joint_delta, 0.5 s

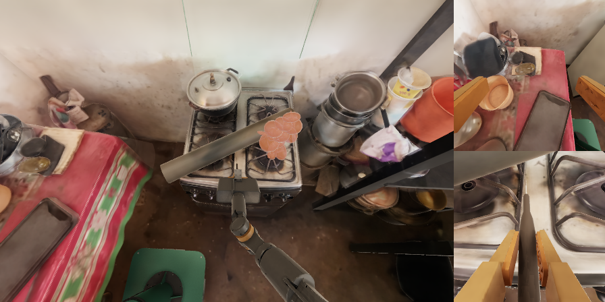R joints 37 50 104 111 14 -28 -55, 555 -428 142, 72 2 -69, 2 -100 -1, 13. L joints -98 23 32 -124 -112 92 -51, 337 496 465, 76 1 -65, 0 -100 -1, 72. Camera 312 -413 867, 43 4 -90, 5 -100 -2

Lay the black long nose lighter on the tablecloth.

R677519456630562548424487
